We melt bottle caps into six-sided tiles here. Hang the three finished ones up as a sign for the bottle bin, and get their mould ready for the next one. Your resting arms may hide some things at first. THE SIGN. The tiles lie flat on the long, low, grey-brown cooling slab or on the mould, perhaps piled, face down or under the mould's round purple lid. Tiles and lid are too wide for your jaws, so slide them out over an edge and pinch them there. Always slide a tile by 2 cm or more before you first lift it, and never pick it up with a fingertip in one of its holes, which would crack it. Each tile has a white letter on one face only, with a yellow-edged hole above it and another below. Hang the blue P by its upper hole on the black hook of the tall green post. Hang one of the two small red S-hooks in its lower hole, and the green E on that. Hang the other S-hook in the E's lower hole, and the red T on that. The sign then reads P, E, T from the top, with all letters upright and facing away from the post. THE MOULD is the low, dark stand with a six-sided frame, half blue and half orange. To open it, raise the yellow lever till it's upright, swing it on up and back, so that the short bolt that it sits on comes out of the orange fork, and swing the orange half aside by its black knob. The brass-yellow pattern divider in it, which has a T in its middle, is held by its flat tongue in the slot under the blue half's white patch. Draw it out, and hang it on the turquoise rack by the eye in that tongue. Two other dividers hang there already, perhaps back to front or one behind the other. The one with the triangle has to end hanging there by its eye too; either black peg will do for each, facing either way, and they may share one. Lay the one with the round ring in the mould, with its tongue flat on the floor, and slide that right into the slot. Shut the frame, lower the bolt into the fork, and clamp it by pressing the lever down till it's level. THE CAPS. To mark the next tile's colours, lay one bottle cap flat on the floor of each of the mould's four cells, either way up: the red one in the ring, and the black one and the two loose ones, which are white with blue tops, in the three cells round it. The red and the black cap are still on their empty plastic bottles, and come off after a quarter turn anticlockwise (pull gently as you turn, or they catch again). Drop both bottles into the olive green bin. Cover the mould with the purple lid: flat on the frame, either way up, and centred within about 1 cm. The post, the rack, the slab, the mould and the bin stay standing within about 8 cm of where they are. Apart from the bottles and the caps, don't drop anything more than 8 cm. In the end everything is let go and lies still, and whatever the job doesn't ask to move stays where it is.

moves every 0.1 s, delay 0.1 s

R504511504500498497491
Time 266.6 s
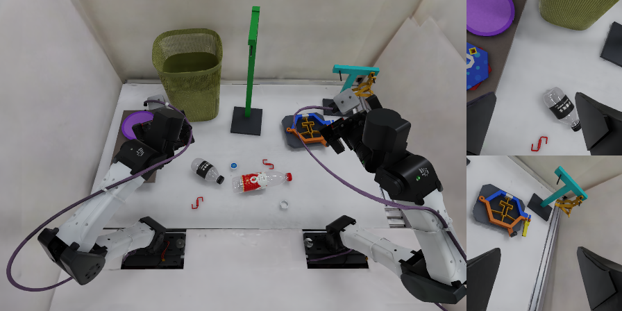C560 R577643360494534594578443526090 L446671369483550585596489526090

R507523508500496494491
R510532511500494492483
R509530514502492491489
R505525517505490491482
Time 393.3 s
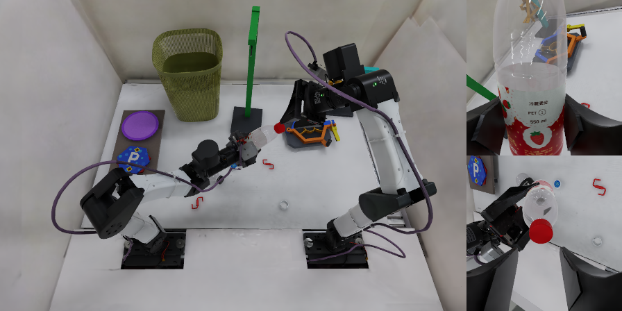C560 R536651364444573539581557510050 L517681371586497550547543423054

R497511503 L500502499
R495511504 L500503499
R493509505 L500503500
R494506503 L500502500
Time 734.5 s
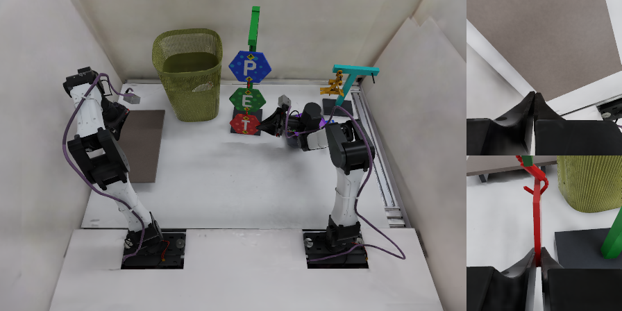C560 R520709404401499514514506599006 L395698387514598515585496447000

R499500496503499500495
R499500495
R499500495
R499501495
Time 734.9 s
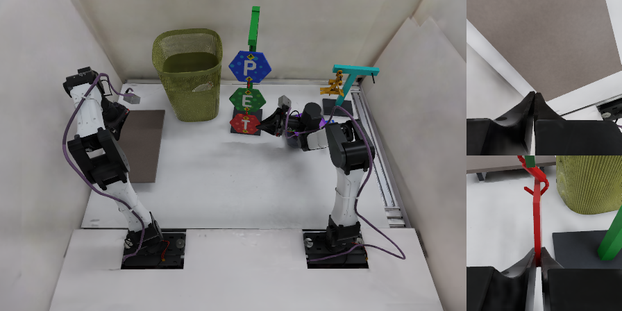C560 R520709405401499514514503599006 L395698387514598515585496447000

R499501495
R499501496
R500500497
hold
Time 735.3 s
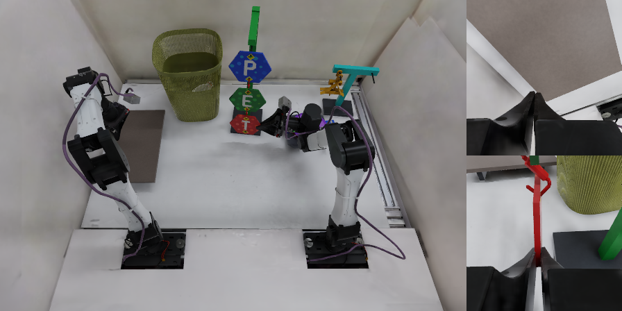C560 R520709404401498514514503599006 L395698387514598515585496447000

hold
hold
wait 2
R499499499500499500517
R499499499500499500517
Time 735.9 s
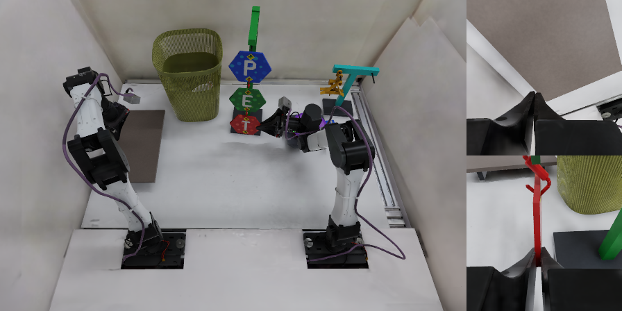C560 R520709404401498514514503599006 L395698387514598515585496447000

R500499500500499500515
hold
hold
hold
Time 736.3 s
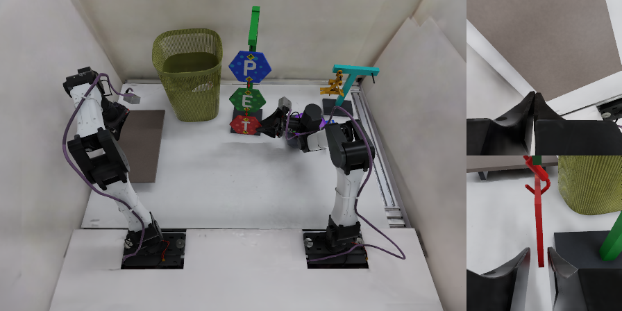C560 R520709404401498513513502599022 L395698387514598515585496447000

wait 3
R508500500
R516500499
R524500497
R530501496
R529498484500502500507
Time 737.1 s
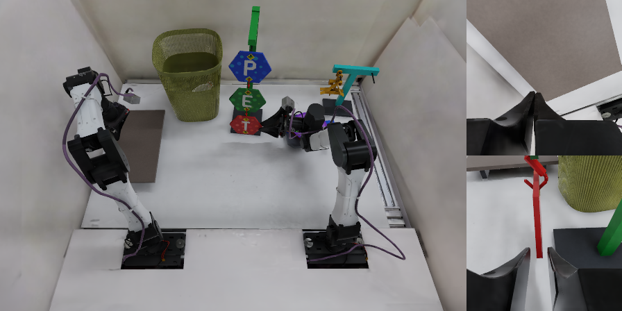C560 R525709404401498514514503599022 L395698387514598515585496447000

R525495472500504500507
R516489462501505500514
R509482461504506500509
R504480463505508500514
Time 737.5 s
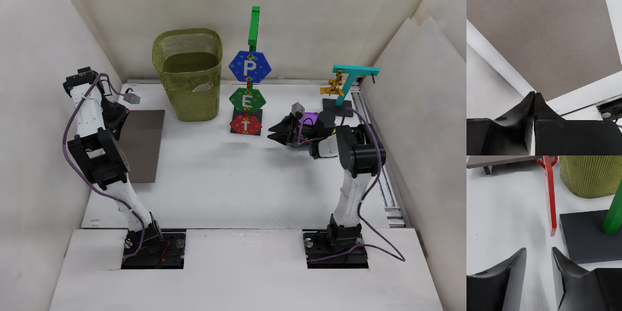C560 R531709394401499517517507598036 L395698387514598515585496447000

R503484466504510500508
R502487467503511500511
R502489471504512500505
R500492480504509500500
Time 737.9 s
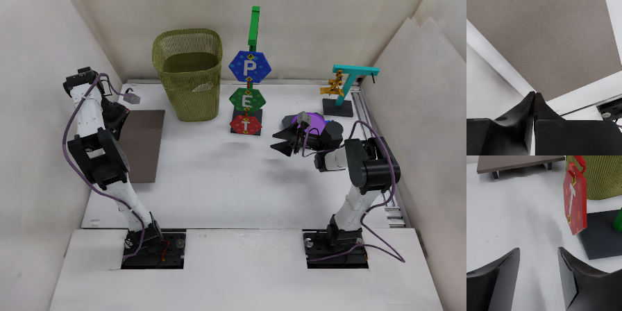C560 R533704382403499524524506597049 L395698387514598515585496447000

R500494483503509500500
R501496487503508499500
R501498484502508499500
R500498489502506499500
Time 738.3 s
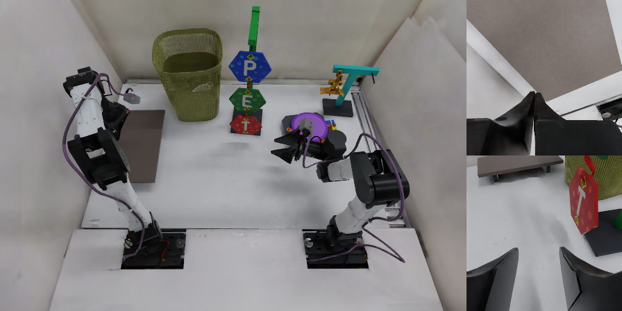C560 R533701377404498529529504596049 L395698387514598515585496447000

R500501491500506499500
R501505493499506499500
R501506491498506499500
R501504491499505499500
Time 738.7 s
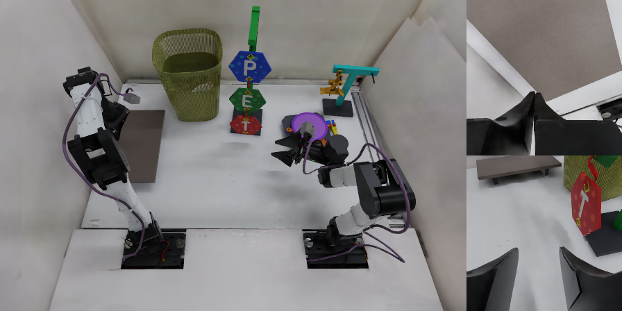C560 R533700373405498533532503595049 L395698387514598515585496447000

R500503491499505499500
R500504491499505499500
R500505493499504499500
R501506496499504499500
